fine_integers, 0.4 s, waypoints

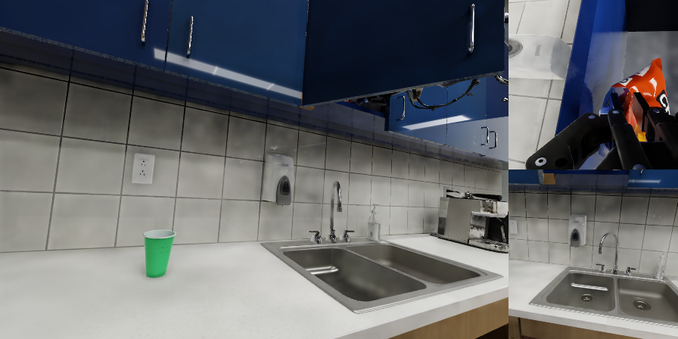R 635 -272 685, 76 58 -29, 24 16 96, 18. Camera 29 450 297, 92 -40 6, -40 -91 8
63520,-27169,68524,9781,19379,14498,1808

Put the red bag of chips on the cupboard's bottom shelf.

64282,-27743,68867,10115,19217,14010,41
